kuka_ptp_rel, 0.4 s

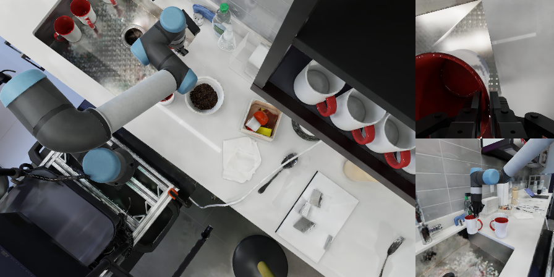R joints -187 -81 115 -124 -85 3, 505 93 121, 1 9 -100, -18 -98 -9, 8. Camera 201 -302 1433, 8 6 -99, 62 -78 0

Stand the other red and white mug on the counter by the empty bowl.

PTP_REL {A1 -0.96, A2 -1.11, A3 -0.01, A4 1.39, A5 -0.08, A6 -0.20}
GRIP(0.5)
